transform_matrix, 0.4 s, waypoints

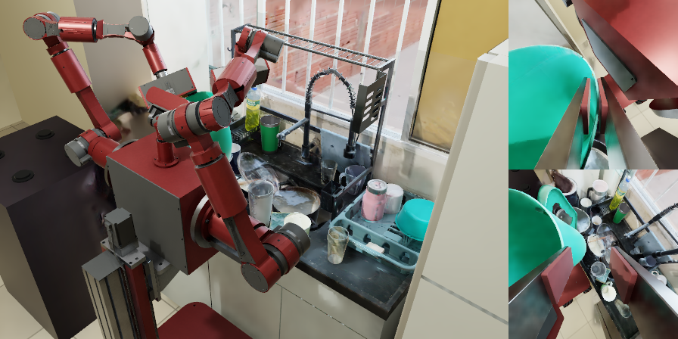R 299 6 534, 38 46 -81, 85 -51 11, 40. L 158 106 465, -13 -63 -76, -82 50 -27, 7. Camera -634 -850 1125, 63 53 -56, 64 -76 0
right matrix: 0.357 0.855 0.377 0.299 0.731 -0.507 0.458 0.006 0.582 0.112 -0.805 0.534; gripper: 0.040
left matrix: -0.551 -0.824 -0.134 0.158 -0.592 0.499 -0.633 0.106 0.588 -0.270 -0.762 0.465; gripper: 0.007

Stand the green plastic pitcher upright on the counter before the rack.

right matrix: 0.321 0.869 0.376 0.269 0.767 -0.471 0.435 0.022 0.555 0.149 -0.818 0.539; gripper: 0.039
left gripper: 0.000
